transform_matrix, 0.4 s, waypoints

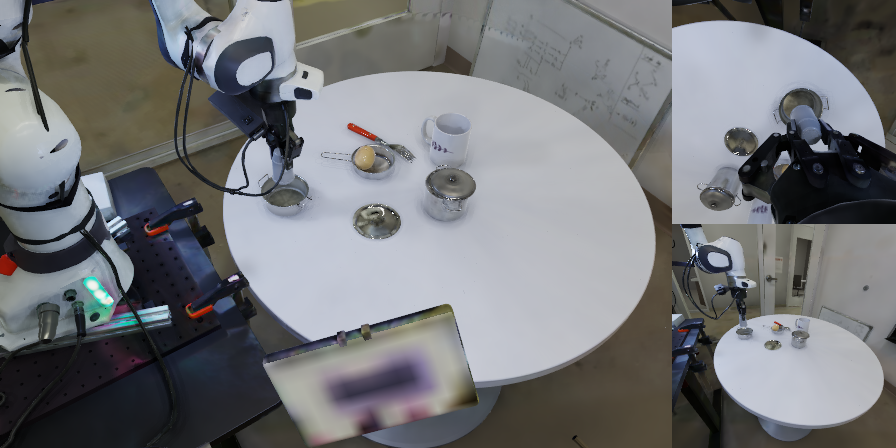R 404 104 123, 0 0 -100, -12 99 0, 38. Camera 64 -667 862, 34 57 -74, 85 -53 -1
matrix: -0.993 -0.117 -0.004 0.404 -0.117 0.993 -0.003 0.104 0.004 -0.002 -1.000 0.123; gripper: 0.038

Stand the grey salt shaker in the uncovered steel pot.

matrix: -0.993 -0.117 -0.002 0.405 -0.117 0.993 -0.002 0.106 0.002 -0.002 -1.000 0.079; gripper: 0.000
